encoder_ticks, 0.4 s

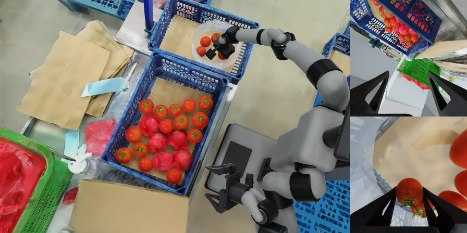R joints -48 36 -71 -35 12 13 -56, 412 -425 61, -14 3 -99, 85 -50 -14, 57. L joints 47 68 126 -141 26 -38 -87, 279 266 552, 78 1 -63, -35 83 -43, 89. Camera 366 327 1448, 10 -23 -97, -92 -40 0
1500,2460,1237,1644,2180,2201,1411,57,2580,2824,3485,443,2347,1616,1064,89

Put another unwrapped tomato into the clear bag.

1502,2459,1237,1645,2177,2198,1414,54,2580,2824,3485,443,2347,1616,1064,89
